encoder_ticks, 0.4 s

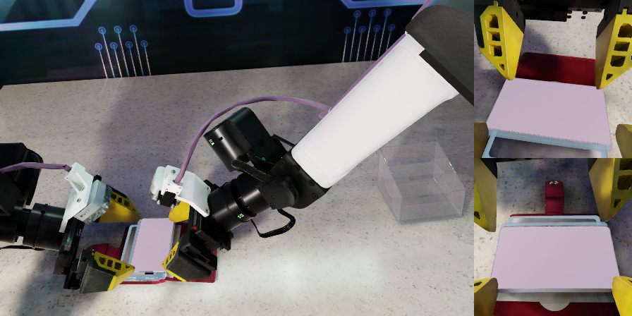R joints 48 111 51 14 -30 -26, 234 81 32, 3 79 -61, 100 -5 -2, 84. L joints -2 98 32 -12 63 76, 233 145 36, 4 -89 -45, -100 -6 2, 94. Camera -125 -4 495, 75 -3 -66, -7 -100 -4
2590,3307,2628,2213,1706,1749,84,2020,3168,2412,1910,2768,2910,94

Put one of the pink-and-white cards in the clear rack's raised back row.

2591,3310,2635,2211,1705,1745,80,2002,3196,2439,1889,2760,2940,95
